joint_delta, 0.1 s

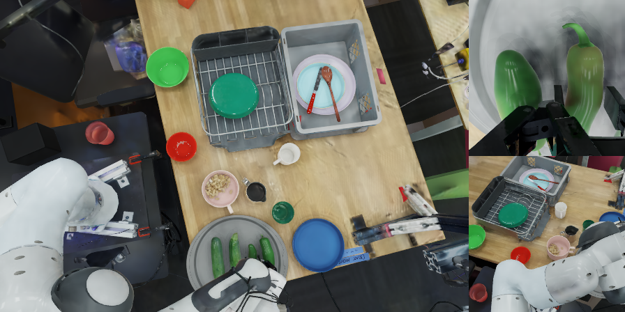R joints -65 49 27 -109 -4 140 -128, 473 -291 22, 1 37 -93, -100 4 0, 42. Camera 442 -86 1114, 3 15 -99, 98 -18 0

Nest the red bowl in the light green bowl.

R484426522443531489532501
